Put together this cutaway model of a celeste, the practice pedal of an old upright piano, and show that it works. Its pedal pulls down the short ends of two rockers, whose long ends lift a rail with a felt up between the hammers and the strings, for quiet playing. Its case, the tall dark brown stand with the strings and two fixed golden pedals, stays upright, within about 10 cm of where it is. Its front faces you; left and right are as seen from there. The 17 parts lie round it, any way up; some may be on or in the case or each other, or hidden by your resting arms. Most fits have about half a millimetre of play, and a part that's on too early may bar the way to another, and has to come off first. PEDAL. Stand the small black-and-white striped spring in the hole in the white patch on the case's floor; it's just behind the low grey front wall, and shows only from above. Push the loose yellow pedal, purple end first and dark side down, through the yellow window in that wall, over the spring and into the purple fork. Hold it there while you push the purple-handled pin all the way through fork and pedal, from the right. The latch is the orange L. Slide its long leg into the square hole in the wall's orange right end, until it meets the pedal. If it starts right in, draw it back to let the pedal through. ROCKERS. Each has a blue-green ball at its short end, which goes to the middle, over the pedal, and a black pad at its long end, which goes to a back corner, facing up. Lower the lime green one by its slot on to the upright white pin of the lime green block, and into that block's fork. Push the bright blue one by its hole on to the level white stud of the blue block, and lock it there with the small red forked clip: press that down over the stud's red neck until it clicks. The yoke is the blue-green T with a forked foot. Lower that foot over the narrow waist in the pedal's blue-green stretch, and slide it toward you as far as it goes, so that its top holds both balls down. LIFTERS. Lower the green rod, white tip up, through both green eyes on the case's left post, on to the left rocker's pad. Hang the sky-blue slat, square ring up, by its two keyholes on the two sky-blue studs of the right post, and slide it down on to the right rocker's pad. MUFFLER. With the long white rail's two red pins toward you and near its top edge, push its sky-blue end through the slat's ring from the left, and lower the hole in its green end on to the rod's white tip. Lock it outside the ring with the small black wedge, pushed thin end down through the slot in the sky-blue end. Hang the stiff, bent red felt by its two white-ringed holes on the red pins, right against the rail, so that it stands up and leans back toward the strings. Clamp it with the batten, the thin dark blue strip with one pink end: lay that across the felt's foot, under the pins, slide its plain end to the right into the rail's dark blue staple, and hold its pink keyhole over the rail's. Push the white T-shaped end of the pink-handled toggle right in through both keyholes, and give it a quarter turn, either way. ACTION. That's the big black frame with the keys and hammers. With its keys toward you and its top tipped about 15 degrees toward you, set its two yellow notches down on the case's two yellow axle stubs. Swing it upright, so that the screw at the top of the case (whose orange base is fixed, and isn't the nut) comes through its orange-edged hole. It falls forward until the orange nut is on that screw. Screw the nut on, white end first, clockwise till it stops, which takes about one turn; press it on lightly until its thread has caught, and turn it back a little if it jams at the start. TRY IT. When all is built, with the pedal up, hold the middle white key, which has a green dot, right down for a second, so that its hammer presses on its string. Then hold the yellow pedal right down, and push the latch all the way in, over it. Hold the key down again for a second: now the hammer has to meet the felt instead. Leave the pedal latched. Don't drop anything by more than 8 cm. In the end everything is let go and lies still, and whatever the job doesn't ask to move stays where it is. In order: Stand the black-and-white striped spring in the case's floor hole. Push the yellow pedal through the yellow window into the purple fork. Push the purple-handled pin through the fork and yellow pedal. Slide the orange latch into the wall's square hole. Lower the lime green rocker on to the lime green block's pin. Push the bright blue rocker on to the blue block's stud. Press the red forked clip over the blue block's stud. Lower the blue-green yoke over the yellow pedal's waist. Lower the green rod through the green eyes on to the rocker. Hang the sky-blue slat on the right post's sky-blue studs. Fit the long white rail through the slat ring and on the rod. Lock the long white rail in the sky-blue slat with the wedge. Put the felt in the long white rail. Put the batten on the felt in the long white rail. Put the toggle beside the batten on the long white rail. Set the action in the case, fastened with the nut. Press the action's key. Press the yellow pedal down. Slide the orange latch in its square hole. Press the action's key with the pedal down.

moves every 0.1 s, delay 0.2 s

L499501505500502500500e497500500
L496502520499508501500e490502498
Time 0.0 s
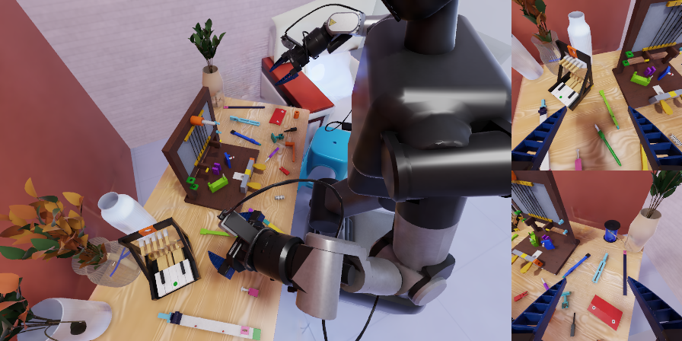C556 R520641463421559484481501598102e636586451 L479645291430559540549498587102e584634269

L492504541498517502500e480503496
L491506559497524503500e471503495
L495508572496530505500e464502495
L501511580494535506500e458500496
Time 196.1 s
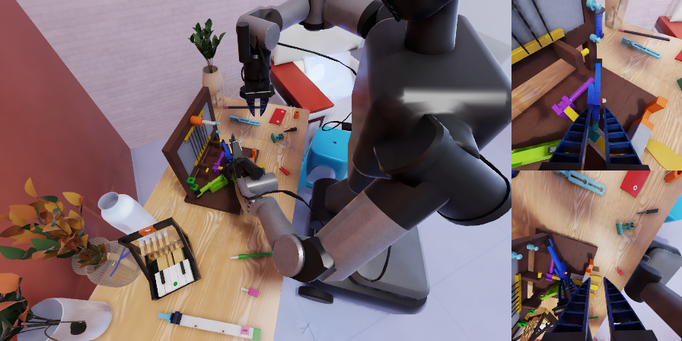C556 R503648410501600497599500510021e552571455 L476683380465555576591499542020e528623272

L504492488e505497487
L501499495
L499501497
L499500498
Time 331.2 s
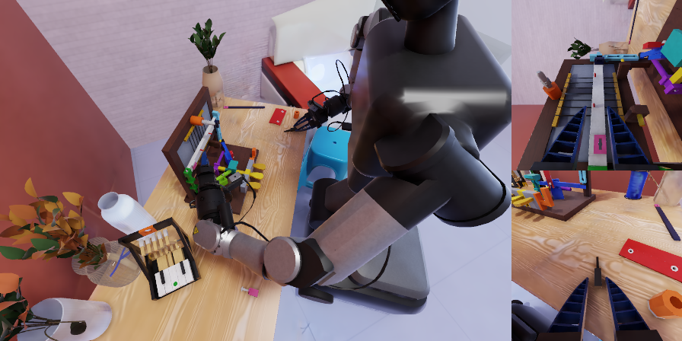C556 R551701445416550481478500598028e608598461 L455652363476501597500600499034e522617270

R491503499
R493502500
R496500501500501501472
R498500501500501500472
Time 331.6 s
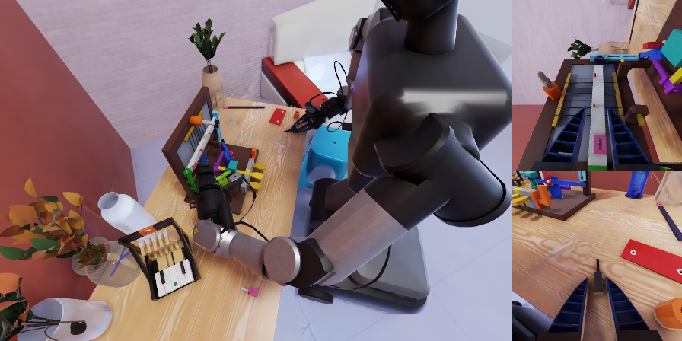C556 R548703445416550481478500598028e607599460 L455652363476501597500600499034e522617270

R499500501500500500485
R500500500500500500489
R500500500500500500489
R499500500500500500489
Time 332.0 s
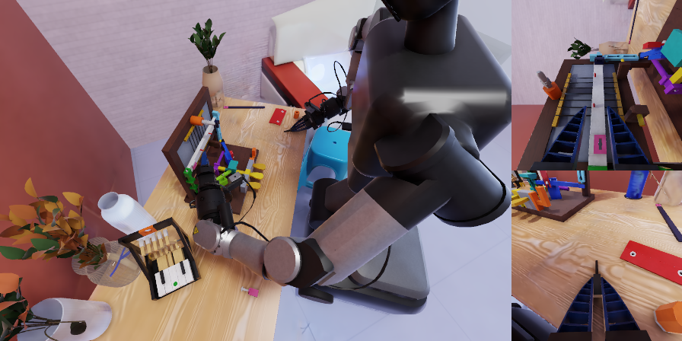C556 R547703445415550482479500598012e607599460 L455652363476501597500600499034e522617270

R500494500
R500488500
R500485500
R500485500
R500490500
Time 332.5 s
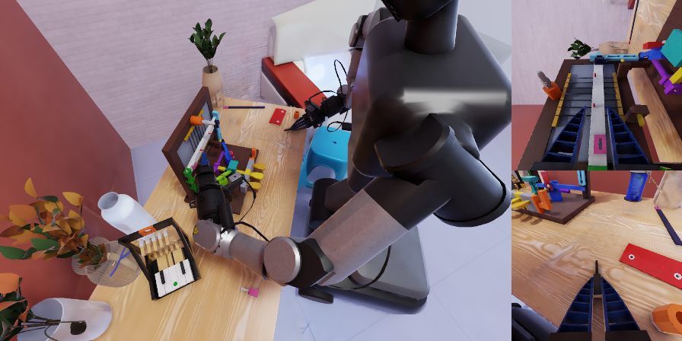C556 R547701445415550482479499598012e607597461 L455652363476501597500600499034e522617270

R500495501
hold
hold
hold
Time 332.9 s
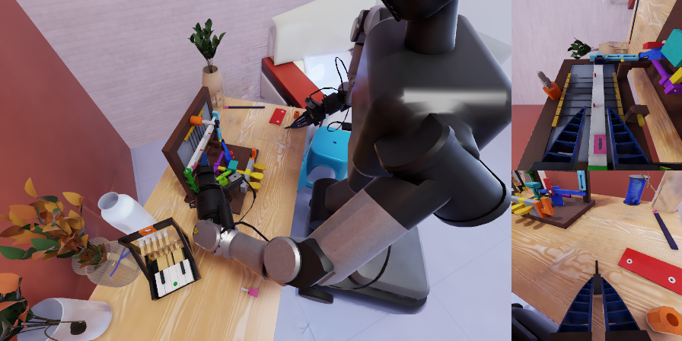C556 R547697445415550482479500598012e607593463 L455652363476501597500600499034e522617270

hold
R493499492498499500490e498501500
R474495469494497501490e492502501
R449484438490492504490e483504501
R432467410486487506490e475505501
R429448390484481508490e469504502
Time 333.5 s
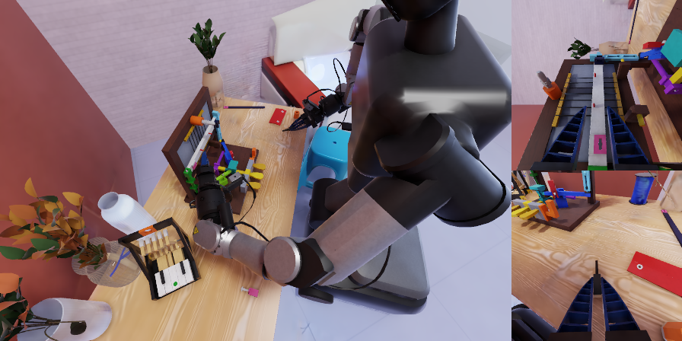C556 R544697440416550479477503597012e606593463 L455652363476501597500600499034e522617270

R437431380485477510490e467502501
R455421383487475510490e467501500
R475420397489476510490e471498500
R490432421493480509490e477497499
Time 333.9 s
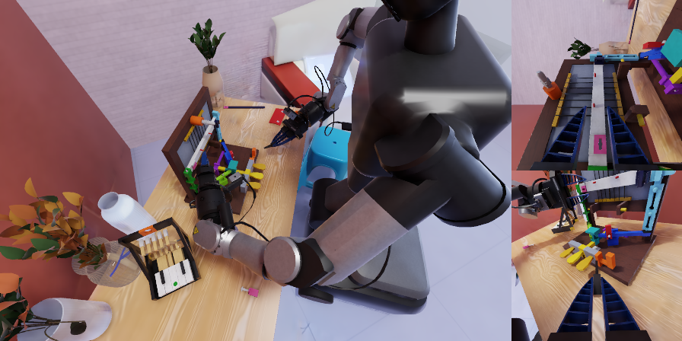C556 R517675393423534445449520584012e594595464 L455652363476501597500600499034e522617270

R498455452496487506490e485498499
R499480481498494503490e493499500
R499495496
hold
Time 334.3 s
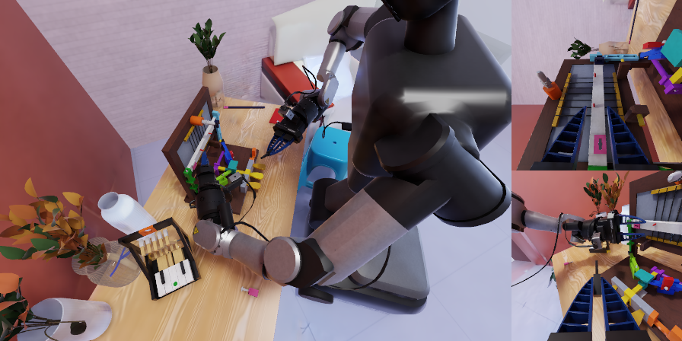C556 R513653365436522426429521567012e586594463 L455652363476501597500600499034e522617270

hold
hold
L506498499499502503495
L512497497498506505495
L515496497497508506500
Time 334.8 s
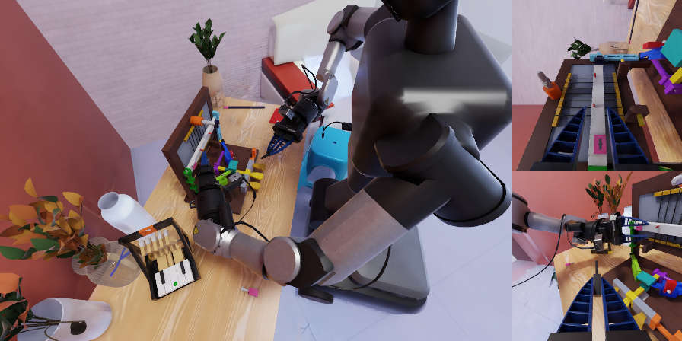C556 R513652365437521425428521567012e585594463 L456652363477501597499600499033e522617270

L512496498497507506500
L513495499497508507500
L515496499497509507500
L514495498497509507500
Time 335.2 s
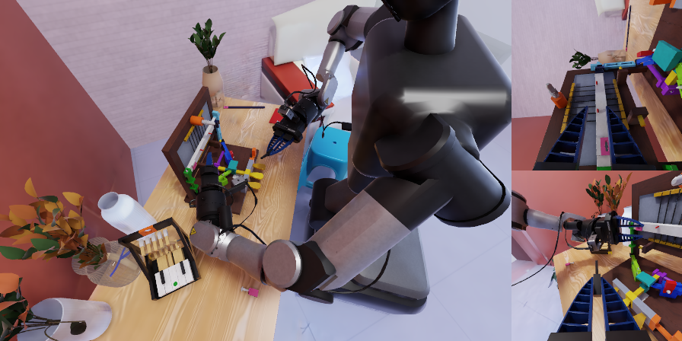C556 R513652365437521425428521567012e585594463 L460650362485503599493600496029e521615268

L510496499498506506500
L511496499497507506500
L515496499496510507500
L513495499497510508500
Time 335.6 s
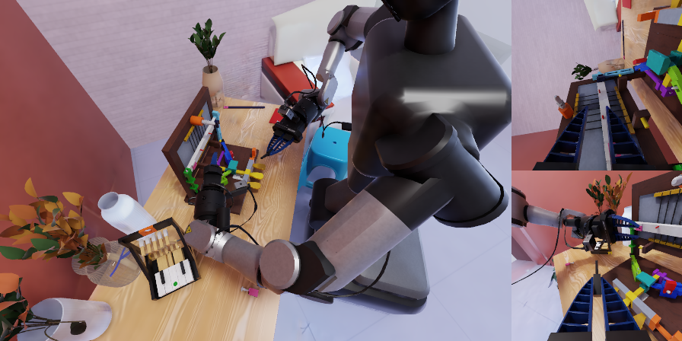C556 R513652365437521425428521567012e585594463 L465649361495505600483598494029e520612267

L513495499497510509500
L513496498496511509500
L511496498496510508500
L511496499496510509500
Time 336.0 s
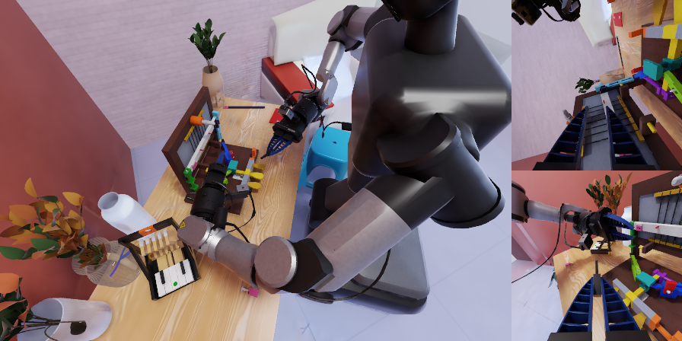C556 R513652365437521425428521567012e585594463 L472647360510511599470595492029e517608266

L513496498495512510500e494493503
L510496500497509507500e496497504
L508494502498509508500
L514496501496513511500
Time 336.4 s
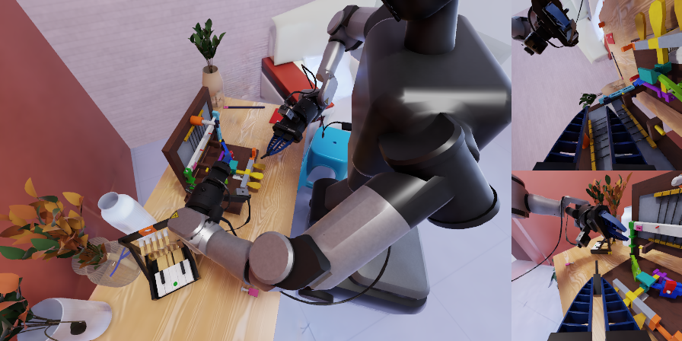C556 R513652365437521425428521567012e585594463 L477646359523520595458590491029e514605267

L508496501497509507500
L508497500497509507500
L512499499495513510500
L514497500495515512500
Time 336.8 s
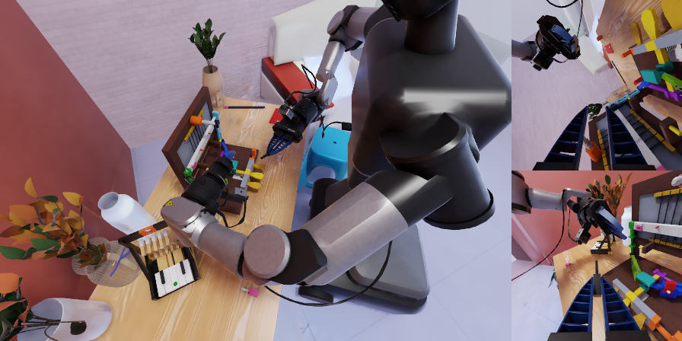C556 R513652365437521425428521567012e585594463 L481645359533526591447585495029e511601269

L513497501495515512500
L514498501495515512500
L514497501495515512500
L514498501494515512500
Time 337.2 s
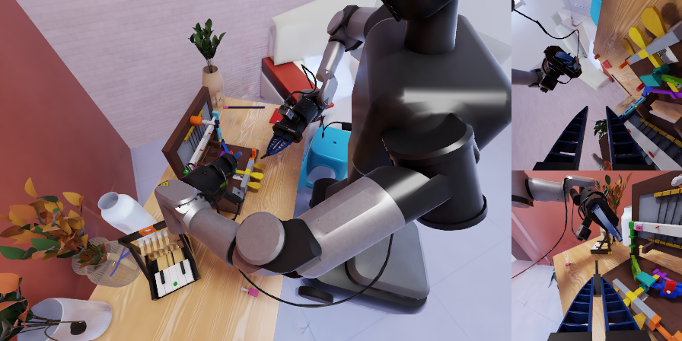C556 R513652365437521425428521567012e585594463 L485644358544538582435576500029e508597271

L512498501494515512500
L512498501495515512500
L513499502495515512500
L514500502495516512500
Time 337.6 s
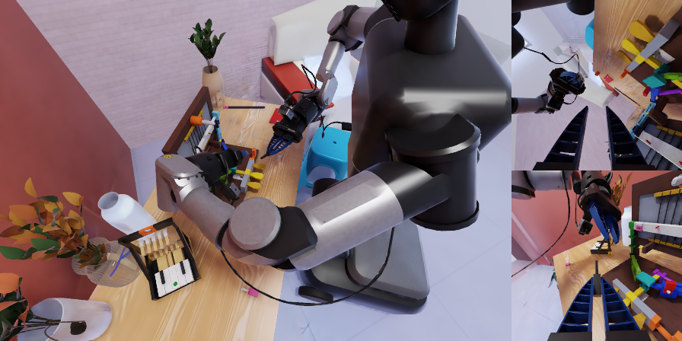C556 R513652365437521425428521567012e585594463 L491644358552554566423563510029e505591275

L513499502495516512500
L512499502495516512500
L511499502495515511500
L508499502497509507500
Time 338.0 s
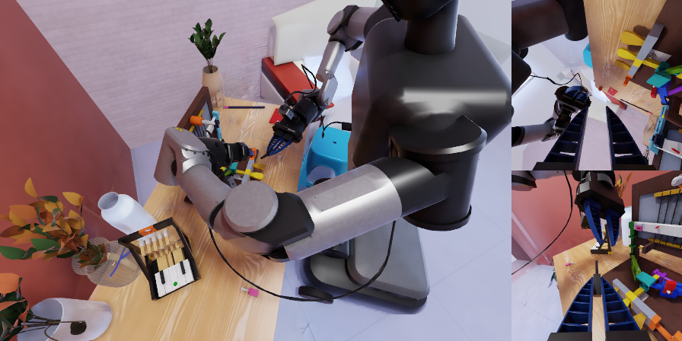C556 R513652365437521425428521567012e585594463 L496644359554567550417550523029e503585278

L507499502497509506500
L507500501496511508500
L508499503497510507500
L507499501497509507500
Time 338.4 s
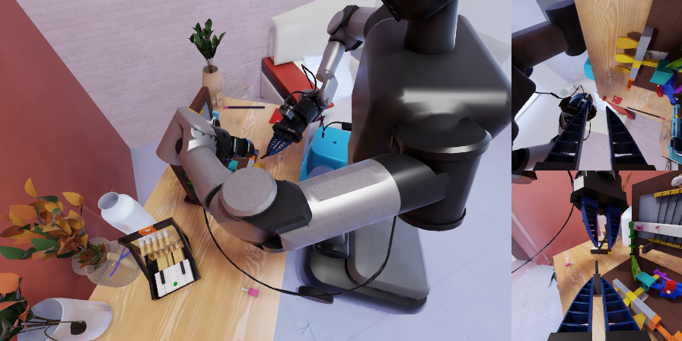C556 R513652365437521425428521567012e585594463 L499644359553576539415542533029e501581281

L506500500496510508500e497484510
L507499502496510507500e497482512
L504499502498506504500
L504499501498506505500
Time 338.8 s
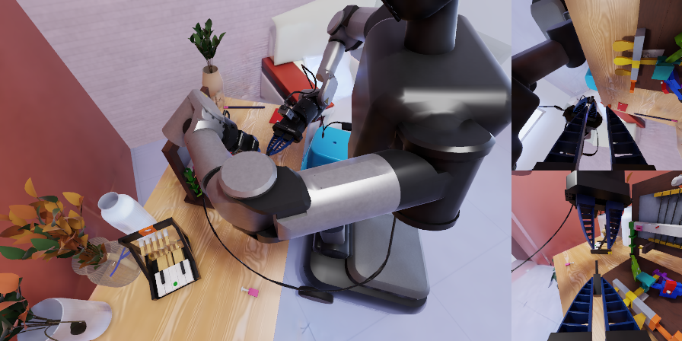C556 R513652365437521425428521567012e585594463 L501644359549583528416535542029e500577285

L504500501497508506500
L505499502497509507500
L504499501497508505500
L504499501497508505500
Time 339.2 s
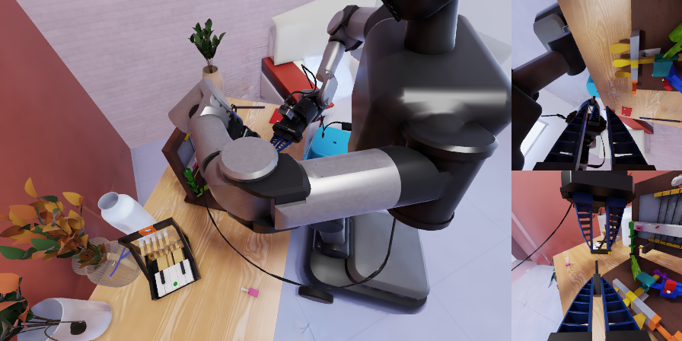C556 R513652365437521425428521567012e585594463 L502643359545586522418531547029e500573287

L504499501497509507500e500484511
L505499501497509507500e500481511
L503499501497507506500
L503499501497507505500
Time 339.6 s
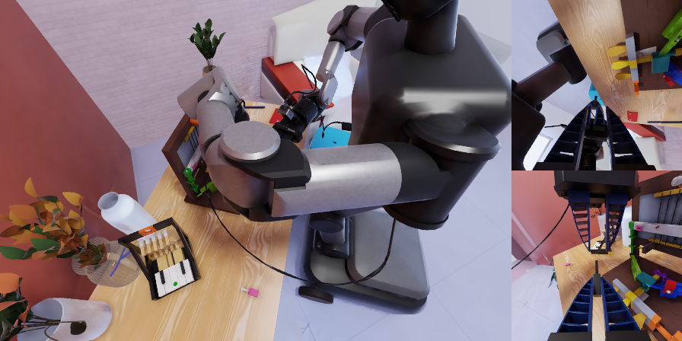C556 R513652365437521425428521567012e585594463 L504643360539591513421526556029e500569291

L504499501497508506500
L505499501497509507500
L504499501497508506500
L502500501498504503500e502490507
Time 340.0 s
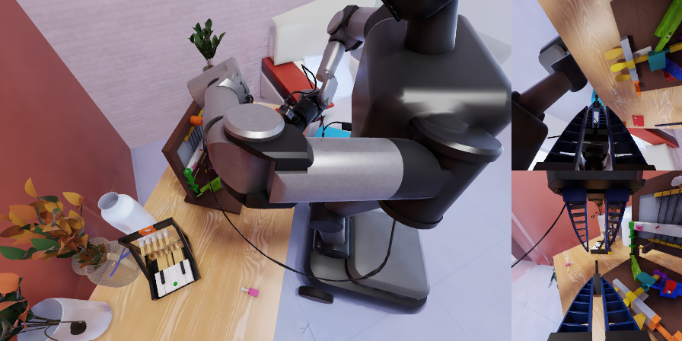C556 R513652365437521425428521567012e585594463 L505643360532595506426521563029e500565295

Le501492504
hold
hold
hold
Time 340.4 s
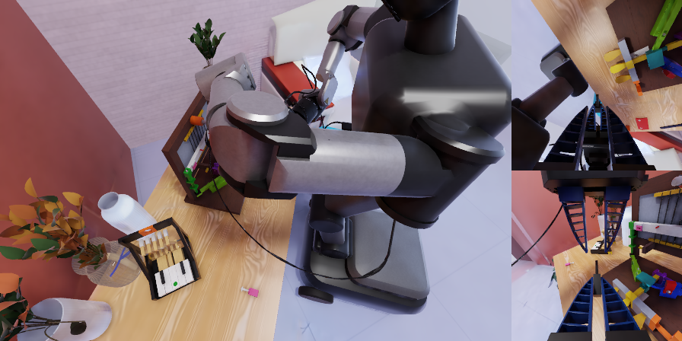C556 R513652365437521425428521567012e585594463 L506642360529596502428520566029e500562297

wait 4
L501504500500500499487
L502507500501500499487
L503509500501500499492
L503509499
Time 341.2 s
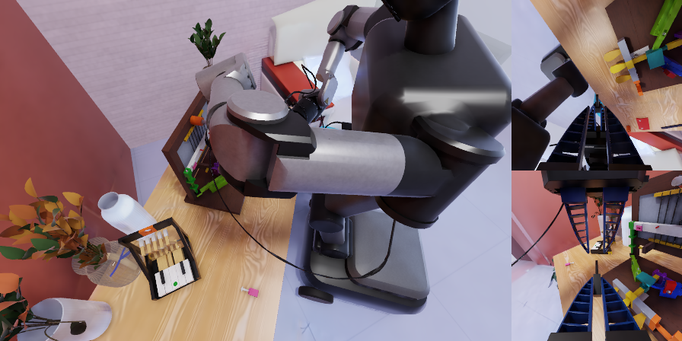C556 R513652365437521425428521567012e585594463 L506643360529596502428520567024e500562298

L502508500
L503508500
L503507500
L502506499e500498502
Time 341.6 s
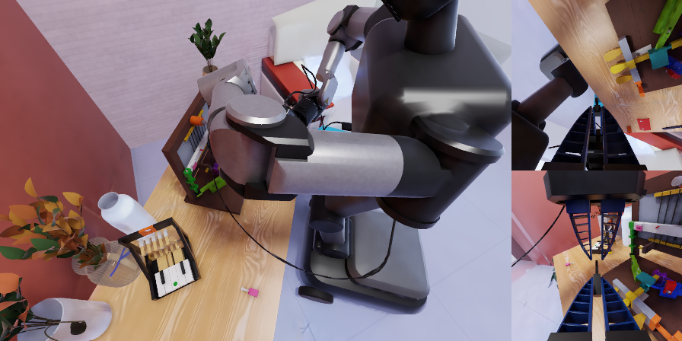C556 R513652365437521425428521567012e585594463 L507646361529596503429520567016e500564298

L502506500e500497502
L502505500
L502504500
L502504500
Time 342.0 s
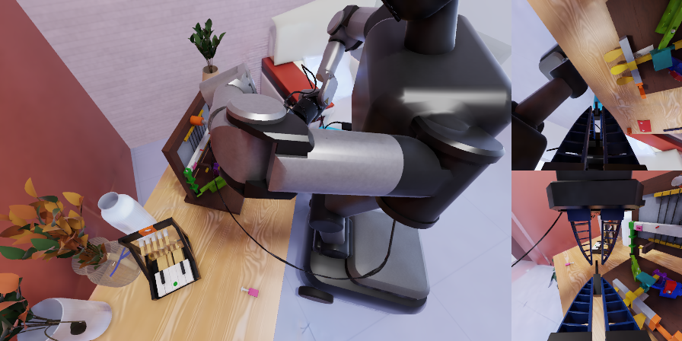C556 R513652365437521425428521567012e585594463 L508648361529596503428520567016e500564298

L502505500
L502506499
L502506499
L502505500
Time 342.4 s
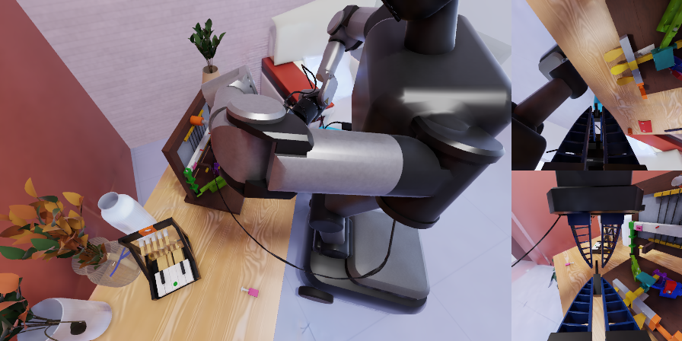C556 R513652365437521425428521567012e585594463 L508650361529596503429520567016e500564298

L503505500
L502506500
L502504499
L501502499
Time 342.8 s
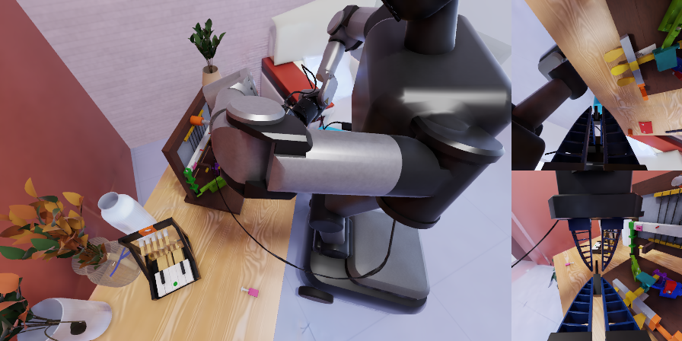C556 R513652365437521425428521567012e585594463 L509651361529596503429520567016e500565299

hold
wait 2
L500502499500498499500
L499502499
hold
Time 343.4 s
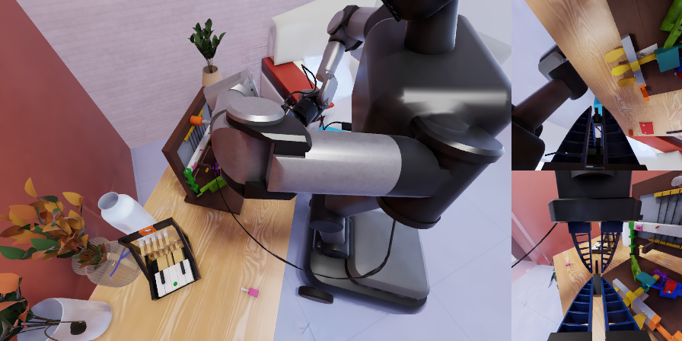C556 R513652365437521425428521567012e585594463 L509652361530596503429520567016e500565299

hold
hold
hold
L500500500499499500483
L500500500499500500483
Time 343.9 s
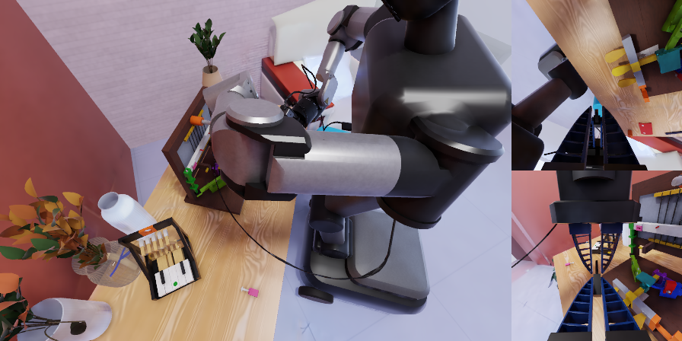C556 R513652365437521425428521567012e585594463 L509653361530595503428521566016e500566298

L500500500500500500495
hold
hold
hold
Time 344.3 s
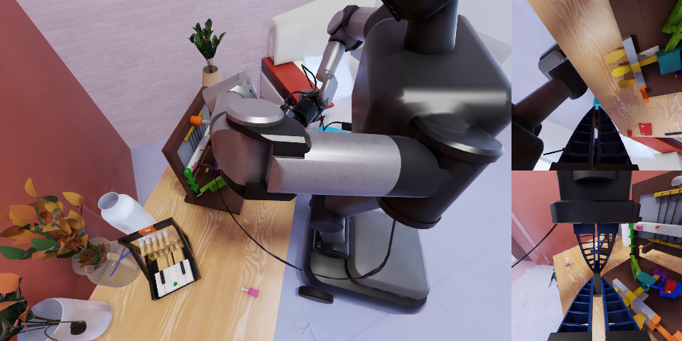C556 R513652365437521425428521567012e585594463 L509653361530595503428521566004e500566298

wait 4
R500500500500500500514
R500500500500500500510
R500500500500500500507
hold
hold
hold
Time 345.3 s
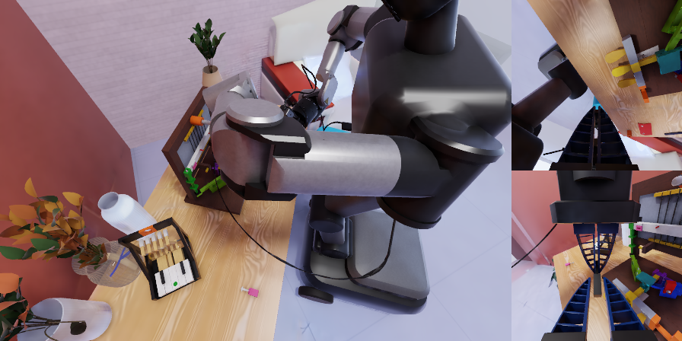C556 R513652365437521425428521567021e586593464 L509653361530595503427521565004e500566298

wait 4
R507499509e505492504
R521494525e512475510
R527494530e514469512
R517498517e508482506
R505500504
hold
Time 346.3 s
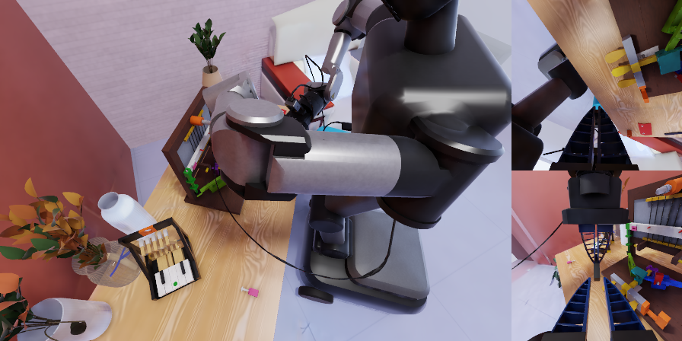C556 R519650373437521425428520567021e589586466 L509653361530595503427521565004e500566298

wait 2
L503496504501497498496
L505492508502493496496
L505489511503491496496
L504490511503491496496
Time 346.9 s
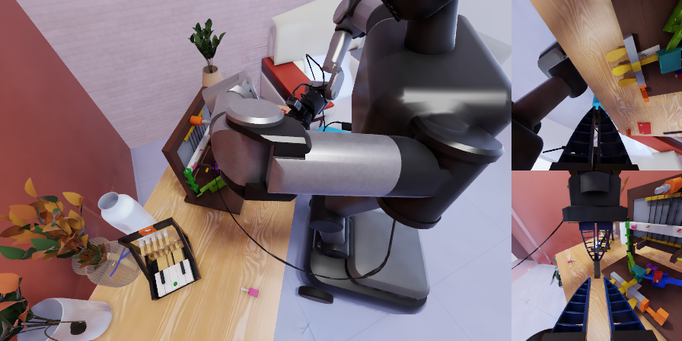C556 R520650373437521425428521567021e589585467 L510652362532595504426522564004e500566298

L506490510503492495496
L506491510503492495496
L505490511503492495496
L505490510503492495496
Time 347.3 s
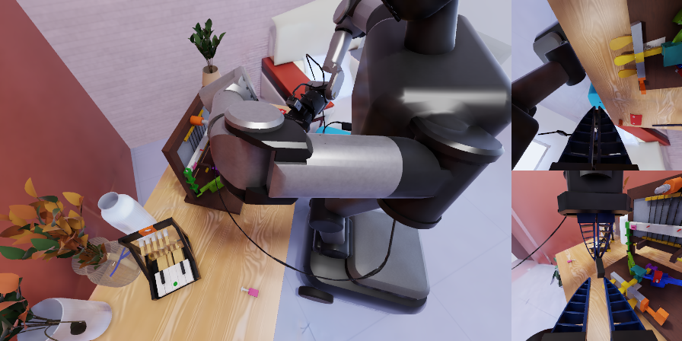C556 R520650373437521425428521567021e589585467 L511648365536593511421524556004e500565296

L504490510503491495496
L505491510503491495496
L506490511503491494496
L504492509502492495496
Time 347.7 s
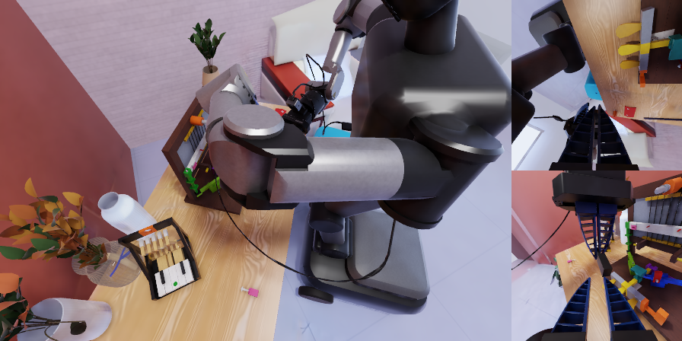C556 R520650373437521425428521567021e589585467 L513643370541589520416528546004e500565294

L503492509502492496496
L505491510502491495496
L505490510503491494496
L504492508503493495496
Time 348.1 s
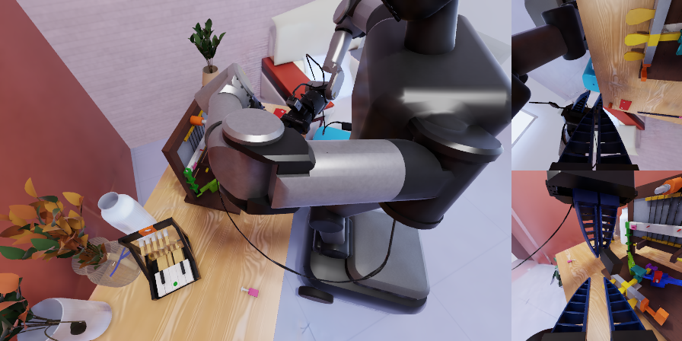C556 R520650373437521425428521567021e589585467 L515640373544586528413533536004e500565292

L503492508502492495496
L504490510502490494496
L504489511503490494496
L503493507502494496496
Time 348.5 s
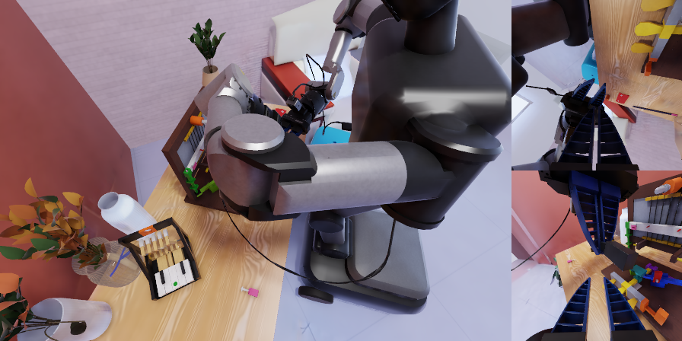C556 R520650373437521425428521567021e589585467 L517636377546581536411538527004e500566290

L503493507502493495496
L503491510503489493496
L502491510503489493496
L502491509502490493496
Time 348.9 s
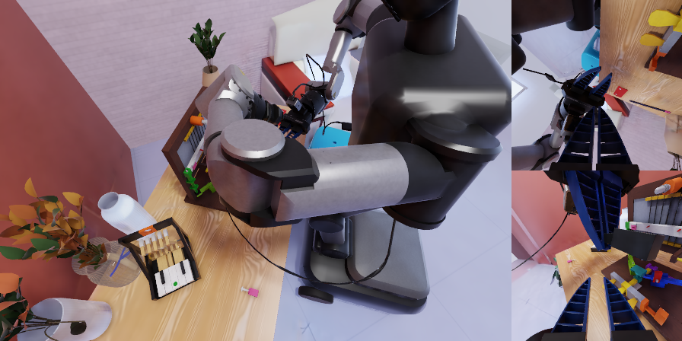C556 R520650373437521425428521567021e589585467 L518632381547576545412544517004e500566287

L502490510503489492496
L502490510503490493496
L501491509502489492496
L501489511503487490496
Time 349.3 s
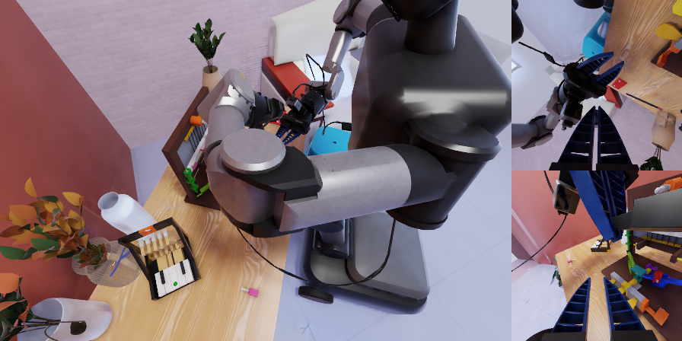C556 R520650373437521425428521567021e589585467 L518628385546570555415552505004e500567284

L500493507502490493496
L499493507502490492496
L499491510502487490496
L499495506501491493496
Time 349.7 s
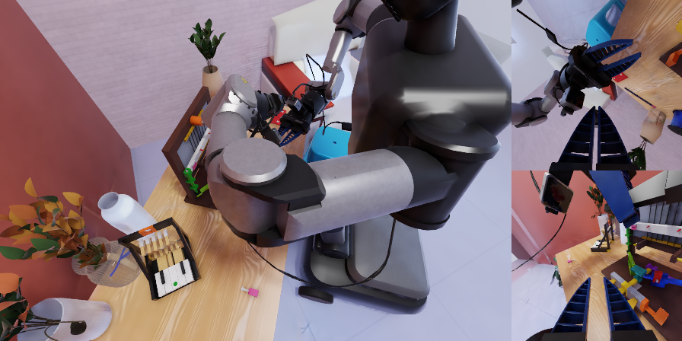C556 R520650373437521425428521567021e589585467 L519625388545564563421561495004e501567281

L500495505502491493496
L498493509502487490496
L500496505501492493496
L498496505501491492496
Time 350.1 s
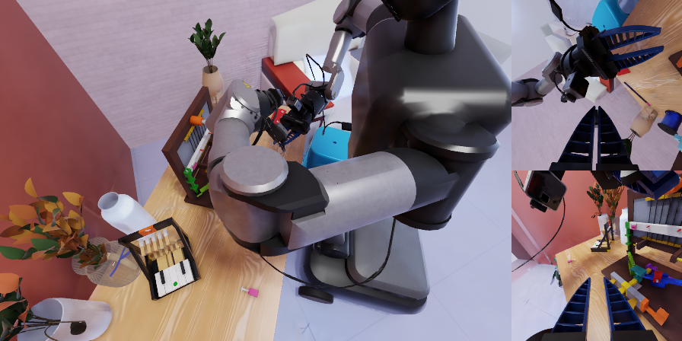C556 R520650373437521425428521567021e589585467 L518621392541557571430569486004e501568278

L495494507502487488496
L495495507502486487496
L495495507502485487496
L494495507502485487496
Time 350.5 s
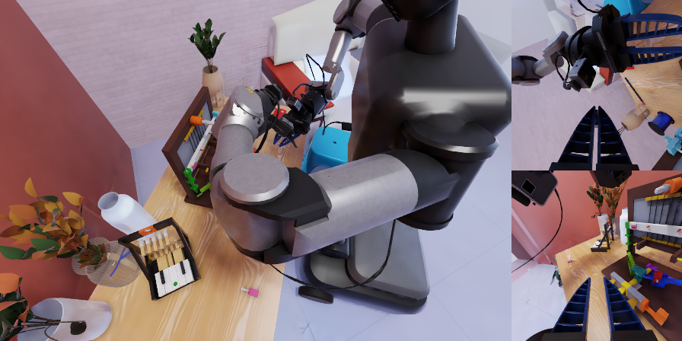C556 R520650373437521425428521567021e589585467 L517618395536549579443579477004e502569276

L494495507502486487496
L493496506502486487496
L492498504501487487496
L491499504501487486496
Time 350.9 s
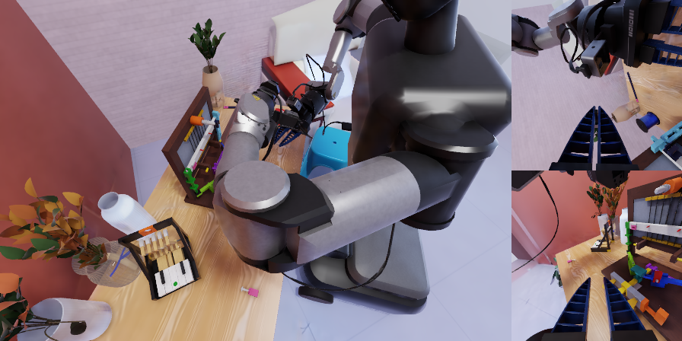C556 R520650373437521425428521567021e589585467 L513615398526539588467589470004e503570273

L490498504502486486496
L490498504502486486496
L490499504501487486496
L489500503501487486496
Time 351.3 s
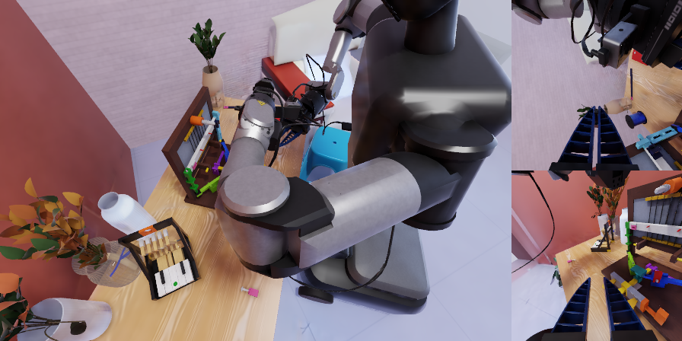C556 R520650373437521425428521567021e589585467 L509613401514533593492594468005e503571272

L489500503502488486496
L489501503502488485496
L489500503502488485496
L495500502501493492496
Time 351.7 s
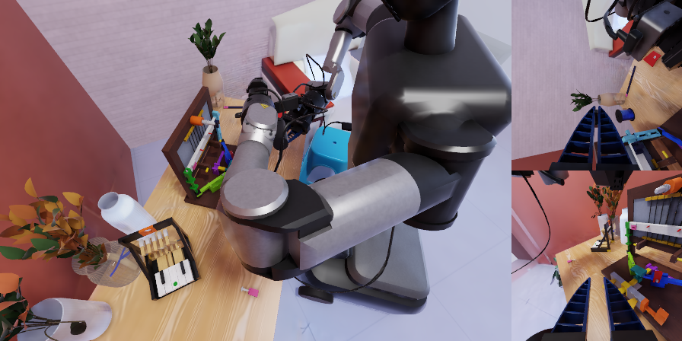C556 R520650373437521425428521567021e589585467 L504613402503529596517594471005e503572272

L495501502501493492496
L493501502502491490496
L494501502501493491496
L494501502501494491496
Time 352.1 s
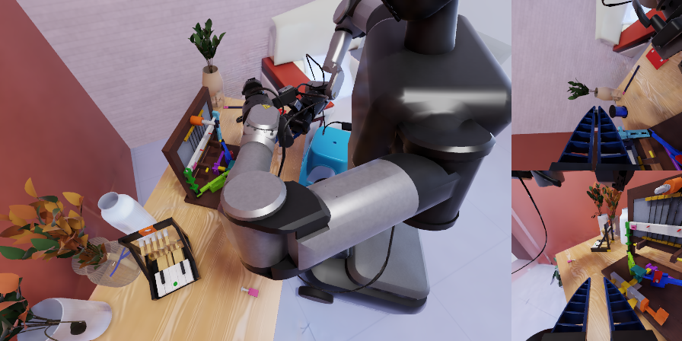C556 R520650373437521425428521567021e589585467 L500613402494527596534591477005e503573272

L493500502501493492496
L493501501501493492496
L496501501501495493496
L496501501501495493496
